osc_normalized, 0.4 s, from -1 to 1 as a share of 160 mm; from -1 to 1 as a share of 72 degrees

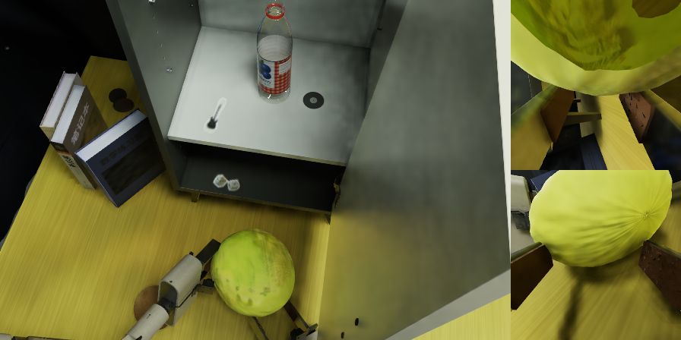R 273 -25 41, 73 67 -12, 59 -71 -37, 84. L 378 126 60, 85 -35 -38, -37 12 -92, 44. Camera 71 -28 1107, 45 8 -89, 18 -98 0

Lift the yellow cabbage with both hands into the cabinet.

[0.023, 0.066, 0.155, 0.037, -0.054, -0.033, -1.00, 0.029, 0.088, 0.179, -0.001, -0.020, 0.016, -0.05]
